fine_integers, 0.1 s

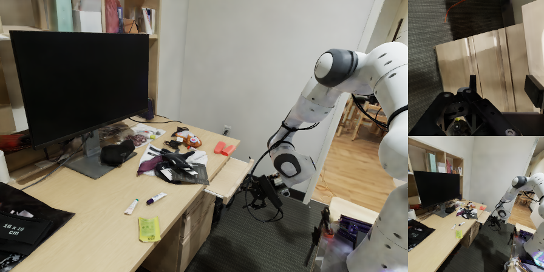R 459 -278 -107, 65 27 -71, 75 -10 65, 62. Camera 183 597 597, 45 -79 -42, -83 -54 12
45877,-27788,-10720,18825,18826,10197,6193

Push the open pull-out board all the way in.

50425,-27696,-11181,17438,17362,11073,6968
